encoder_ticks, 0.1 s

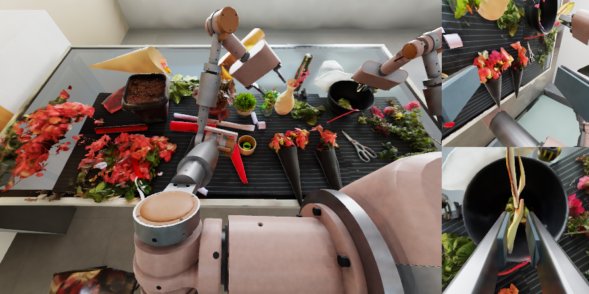R joints 156 -82 -121 -70 12 107 49, 649 -301 195, 43 -25 -87, -49 -87 0, 16. L joints -134 -94 101 -94 -56 112 -45, 537 142 301, -1 -72 -69, -2 -69 72, 78. Camera 8 320 757, 50 2 -87, 2 -100 -1
3819,1114,673,1248,2179,3267,2603,16,524,978,3202,979,1409,3324,1531,78

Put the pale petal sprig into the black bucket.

3794,1109,682,1265,2158,3236,2596,12,524,978,3202,979,1409,3324,1531,78
